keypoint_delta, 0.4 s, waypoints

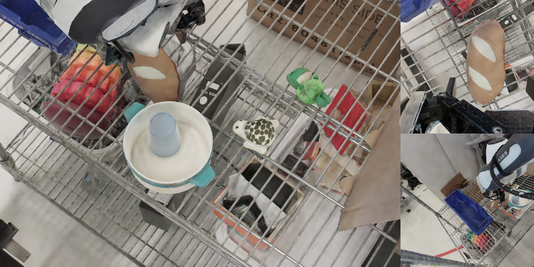R -70 825 504, -8 99 11, 88 2 47, 88. Camera 912, 0 91 41, 100 0 0

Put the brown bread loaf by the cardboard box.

R490503505499499511505498499
